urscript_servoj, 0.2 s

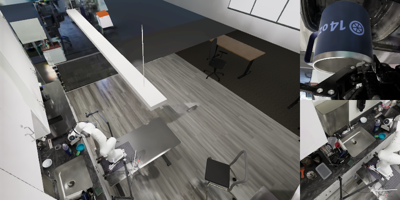R joints -61 33 4 -107 -103 165 113, 410 -604 302, 16 -69 -71, 97 25 -2, 9. Camera 81 1093 2381, -38 -58 -72, -84 54 0
servoj([-1.0668, 0.5764, 0.0719, -1.8747, -1.8040, 2.8753, 1.9805])
rq_move(229)

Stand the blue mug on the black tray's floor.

servoj([-1.0668, 0.6117, 0.0668, -1.8204, -1.7300, 2.8766, 1.8687])
rq_move(255)
